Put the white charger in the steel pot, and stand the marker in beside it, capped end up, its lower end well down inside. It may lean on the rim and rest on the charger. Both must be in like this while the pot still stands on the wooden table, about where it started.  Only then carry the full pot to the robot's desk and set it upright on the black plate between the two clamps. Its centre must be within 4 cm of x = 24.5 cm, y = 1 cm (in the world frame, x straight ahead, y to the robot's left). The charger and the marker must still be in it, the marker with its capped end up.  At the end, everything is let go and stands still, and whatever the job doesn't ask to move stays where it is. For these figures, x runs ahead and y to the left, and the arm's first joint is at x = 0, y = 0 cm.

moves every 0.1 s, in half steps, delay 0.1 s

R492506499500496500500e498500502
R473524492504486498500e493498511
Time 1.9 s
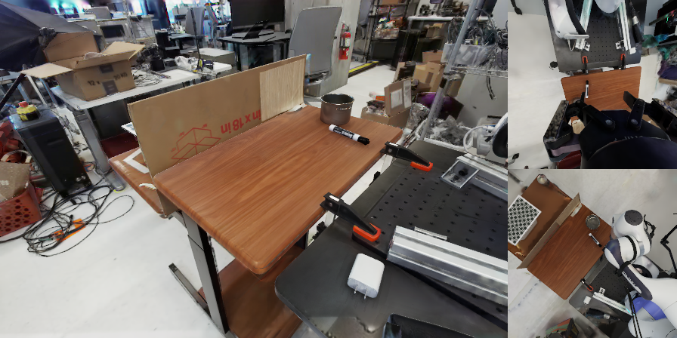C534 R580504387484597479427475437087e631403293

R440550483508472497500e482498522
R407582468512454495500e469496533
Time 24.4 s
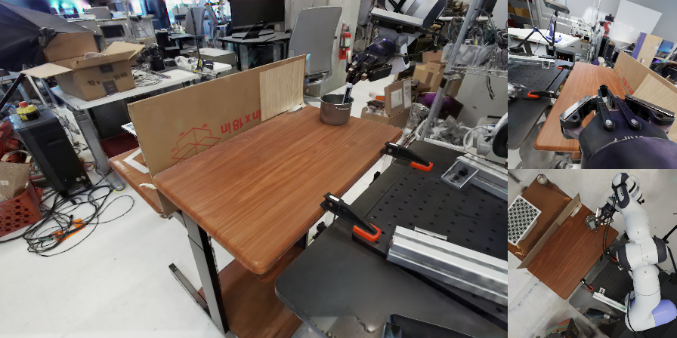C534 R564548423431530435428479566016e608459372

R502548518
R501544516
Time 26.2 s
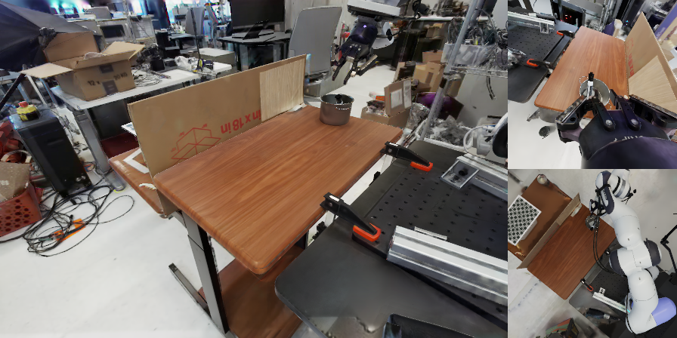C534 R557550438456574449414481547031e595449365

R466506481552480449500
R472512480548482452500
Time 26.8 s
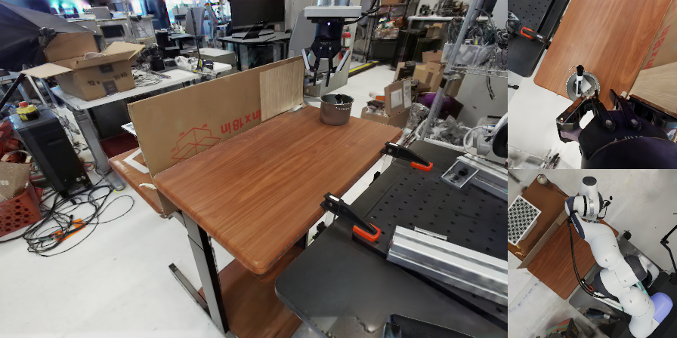C534 R547554438491596473404499529031e578439350

R523490488504502496500
R525486488
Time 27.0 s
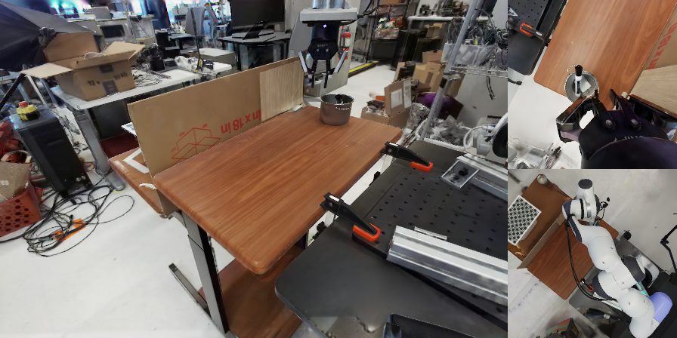C534 R547555438493596474404500528031e577439349

R519484486
R513484485
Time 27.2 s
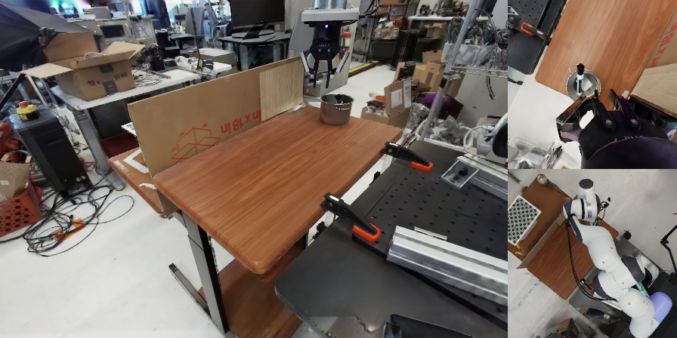C534 R548555438493596474404501529031e578438349

R509486485
R505490488
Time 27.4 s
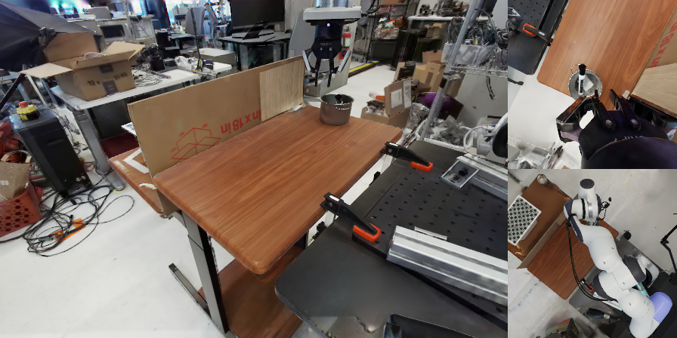C534 R549553437493596474404500529031e578437349

R501496490
R499502494
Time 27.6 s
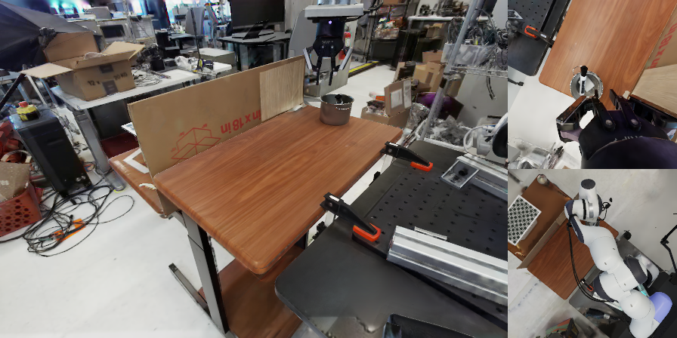C534 R550552436492596474404500530031e579436348

R500504500
R500504502
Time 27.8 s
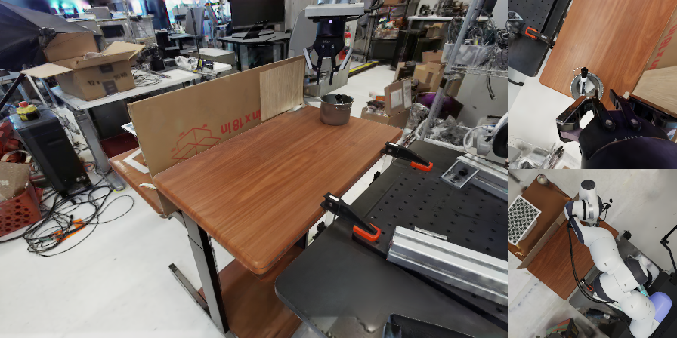C534 R549552436492596474404500529031e579435347

R501502506
R501502506
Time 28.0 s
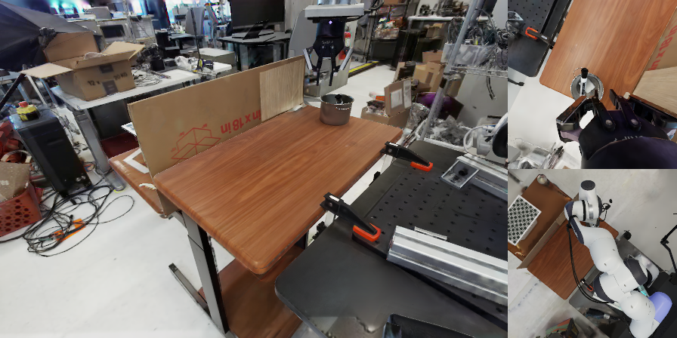C534 R550552436493596475404500529031e578435347

R501502506
R498502504
R498502504
R498502504
R498502504
R498502504
R498502504
R498502504
R498502504
R498502504
hold
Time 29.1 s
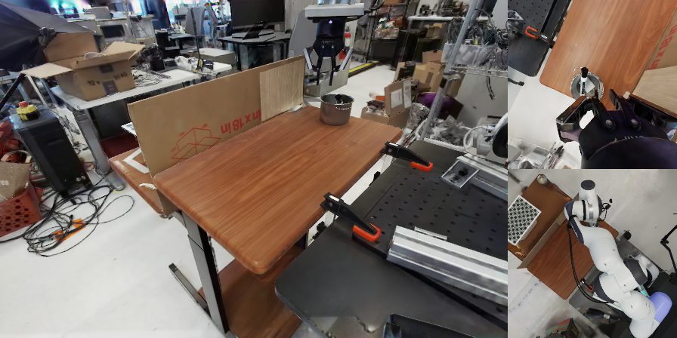C534 R549552436493597475404500529031e578435347

hold
hold
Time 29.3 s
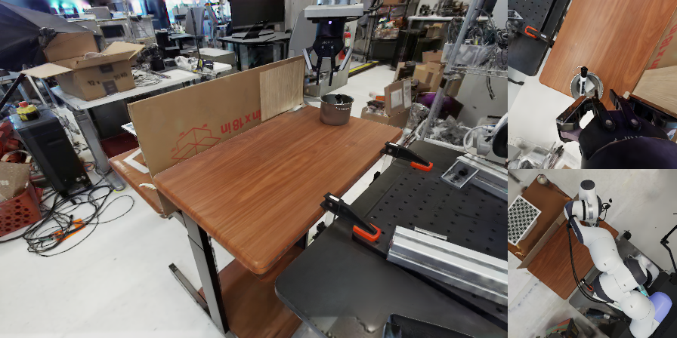C534 R549553436493597475404501529031e578436347

hold
hold
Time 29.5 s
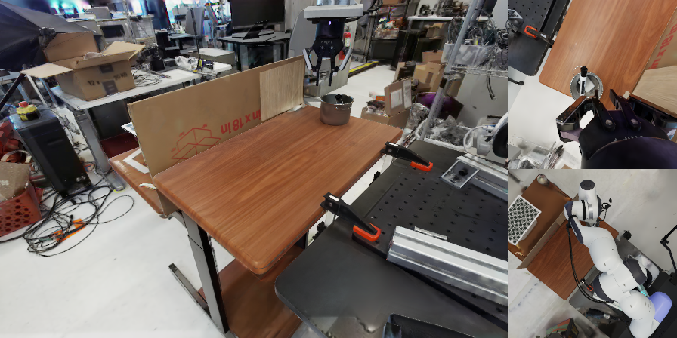C534 R549553437493597475404501529031e578436348

hold
R498514498
R494528499
R491542495
R487552493
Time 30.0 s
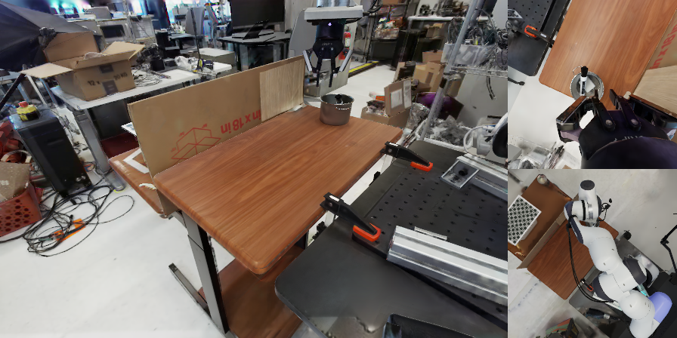C534 R550555436494596474404502529031e578437348

R483556491
R483556491
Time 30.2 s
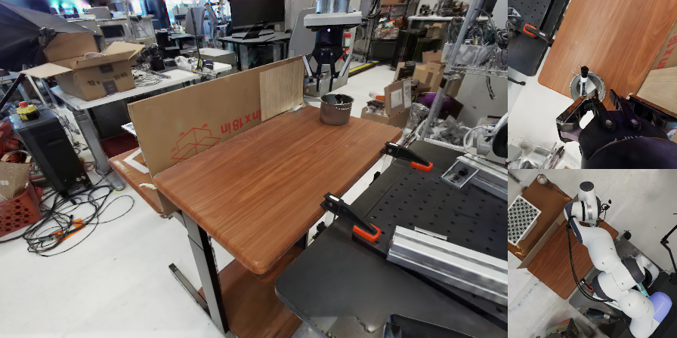C534 R550559435495596474404503529031e577439349

R483548491503502506500
R485542491503502508500
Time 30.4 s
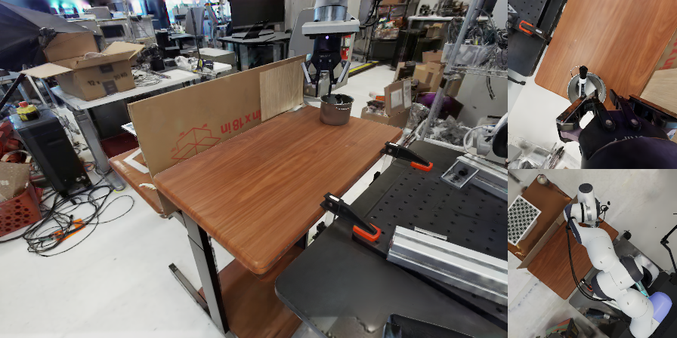C534 R549563435496597474404504528031e576440349

R487530491503502508500
R487522489501502508500
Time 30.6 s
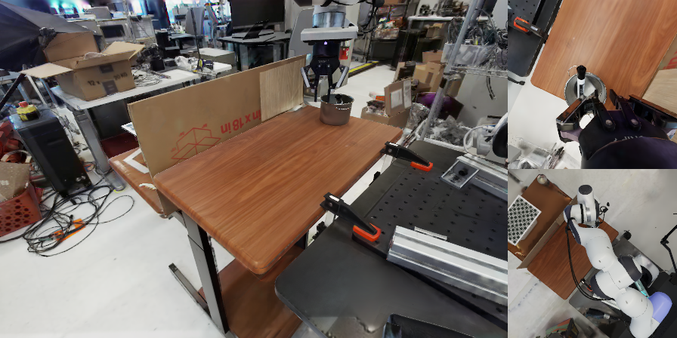C534 R549566435496597475404504529031e575442350

R489512491501502508500
R489508493501502508500
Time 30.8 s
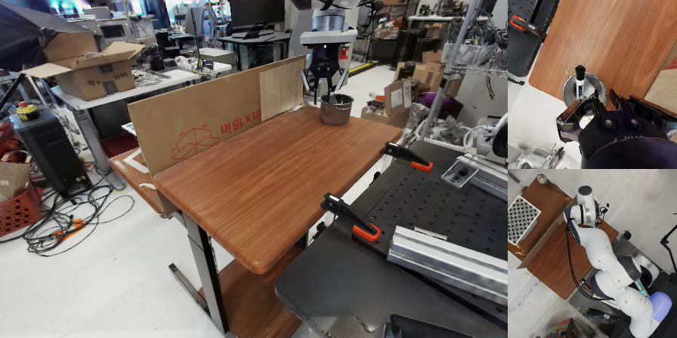C534 R549567434496597474404504529031e575442350

R489504493501502508469
R489504493501502508469
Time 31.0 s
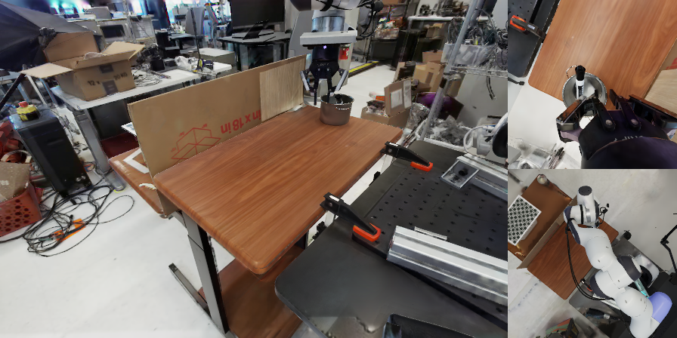C534 R549567434496597474404504529028e575442350

R489504493501502508472
R489504493501502508482
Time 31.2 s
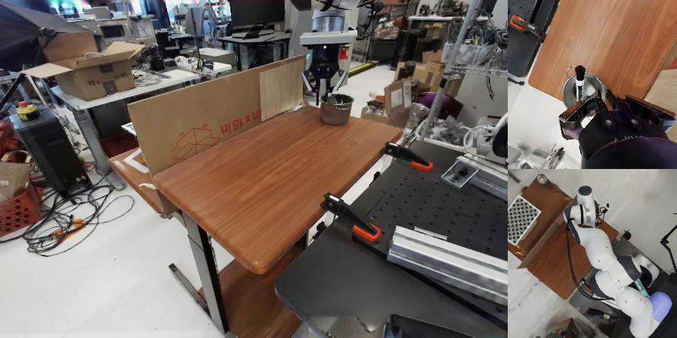C534 R548567434496597475404503529008e575442350

R493504493501502508492
R495500492
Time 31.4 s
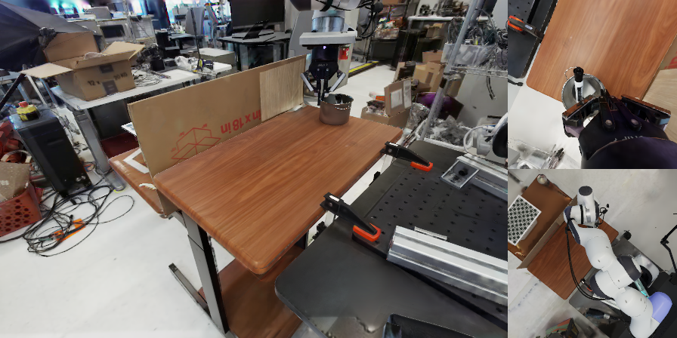C534 R548567435495597475405503530004e575442350

R497498492
R497500492
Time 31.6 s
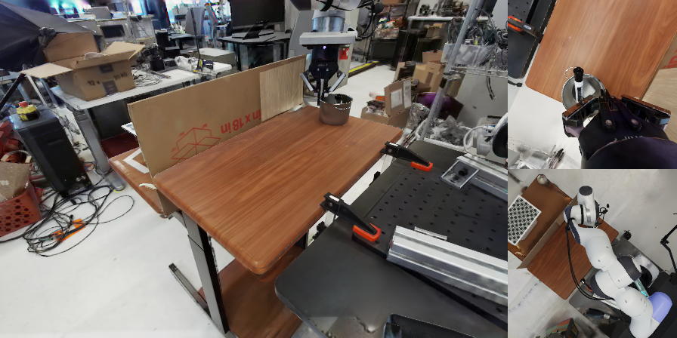C534 R548567435494597475405502530004e575442350

R497500490
R497500490
R497500490
R497500490
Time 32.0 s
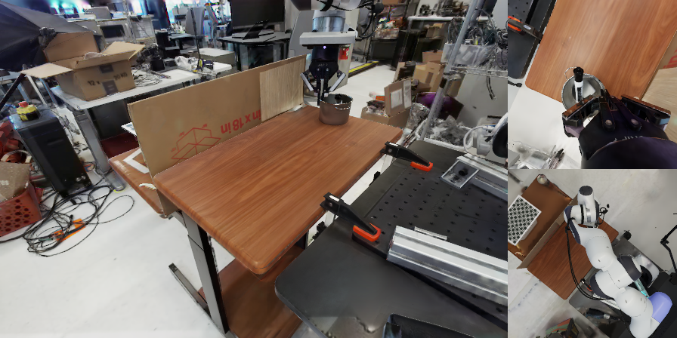C534 R548567435494597475405502531004e575442350

R497480490
R499460488
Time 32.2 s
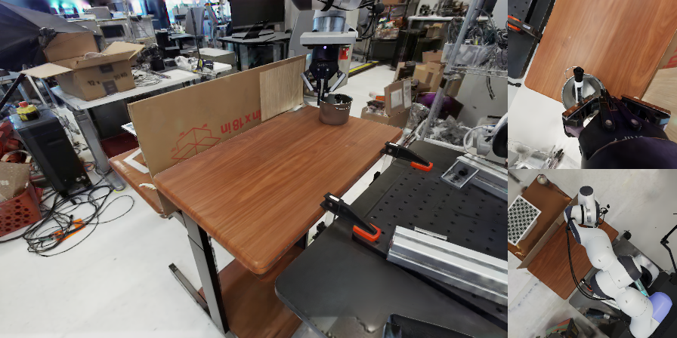C534 R548567435493597475405501530004e575441350

R502432474500494502496
R505406461500492500496
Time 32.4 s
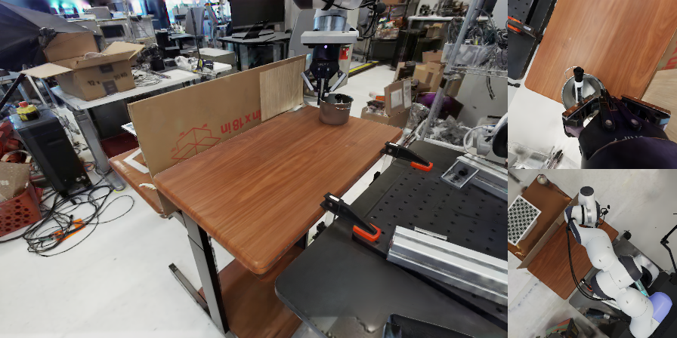C534 R548565434492597475405500530004e576440349

R513410425502484498496
R524422389502478496496
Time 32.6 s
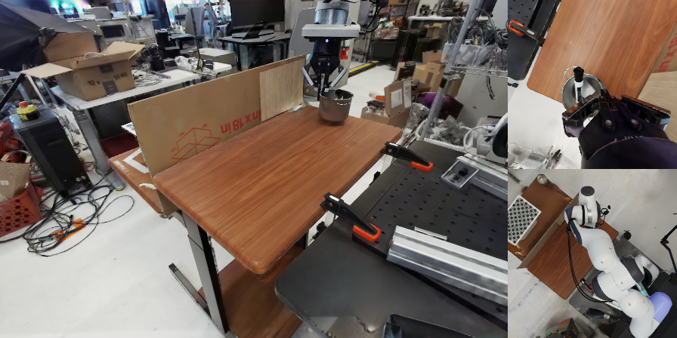C534 R547560431491597476404498528004e577435346

R535446354501470494496
R541466334501466494496
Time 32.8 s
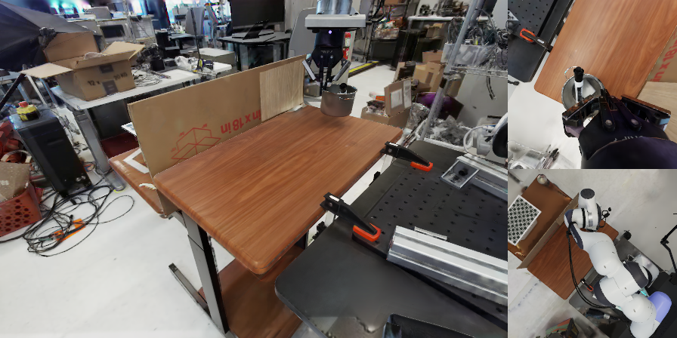C534 R547556423492597475402498522004e579429341

R547476325501464494496
R548478323504464496496
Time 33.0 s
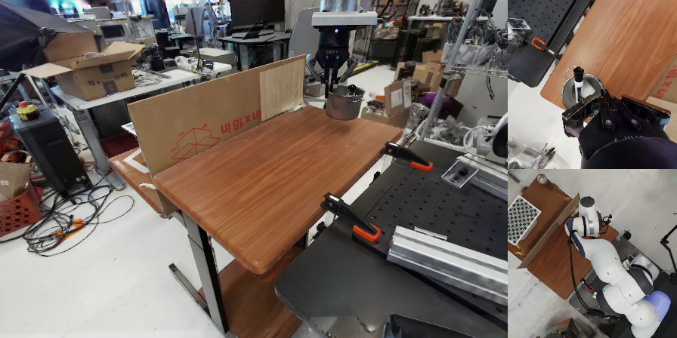C534 R549556410496597474401499513004e582423334

R549476327504464498496
R549474329504464500496
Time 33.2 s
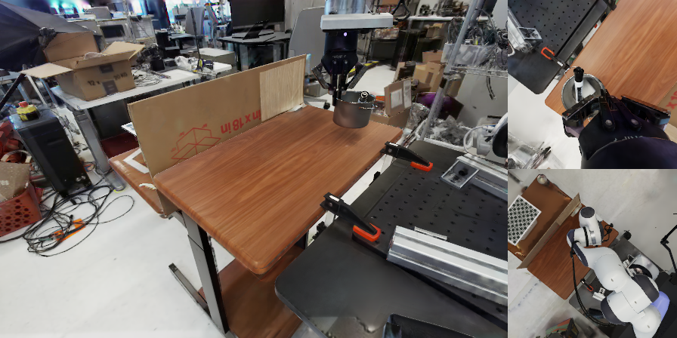C534 R552556398499597474400500504004e586417328

R547472331502464500496
R545472335502464500496
